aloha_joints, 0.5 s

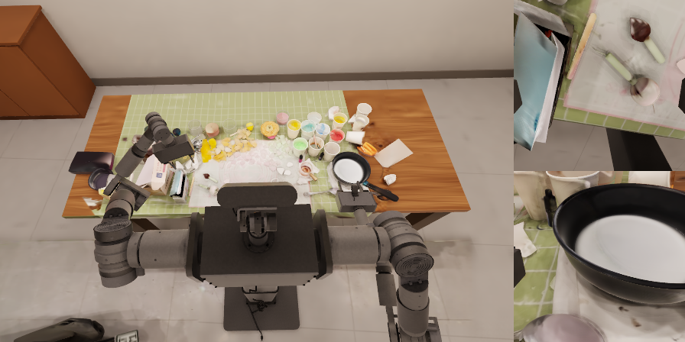R joints 61 -74 -76 -119 27 25 -7, 369 -421 110, 93 -1 -37, -2 -100 -1, 80. L joints -130 -69 130 -110 -56 119 -75, 457 337 182, -6 -12 -99, 30 -95 10, 80. Camera -170 -6 1255, 48 1 -88, -2 -100 -2
[-2.268, -1.198, 2.263, -1.921, -0.972, 2.073, -1.313, 1.00, 1.064, -1.291, -1.332, -2.083, 0.472, 0.435, -0.116, 1.00]

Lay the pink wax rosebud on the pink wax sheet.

[-2.229, -1.182, 2.469, -1.818, -1.083, 1.782, -1.798, 1.00, 1.064, -1.291, -1.332, -2.083, 0.472, 0.435, -0.116, 1.00]
